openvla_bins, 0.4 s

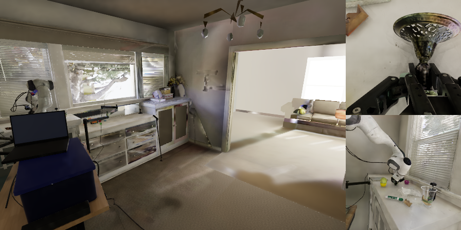R -1741 88 1972, -57 77 -28, -63 -19 75, 25. Camera 601, 0 -97 -25

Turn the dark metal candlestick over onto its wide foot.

129 110 124 155 136 96 1
